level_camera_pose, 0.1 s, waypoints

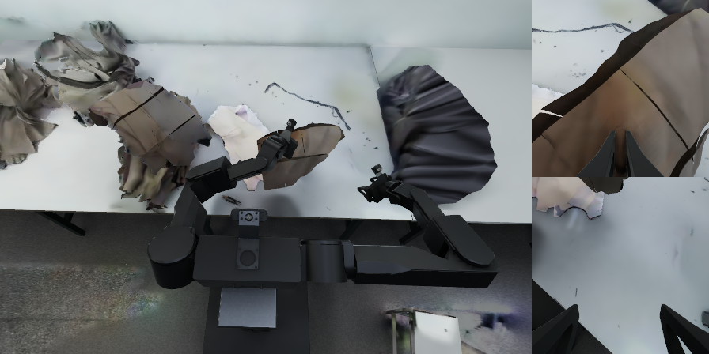R 407 994 531, -42 70 58, 81 -1 59, 69. L 103 897 672, 46 62 64, 81 0 -58, 9. Camera 1194, 0 87 50, 100 0 0
R602749383458570558581499559069 L526724418546562564581500442009

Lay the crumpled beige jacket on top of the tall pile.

R602749383458570559581499559070 L515704421545553571584500446000
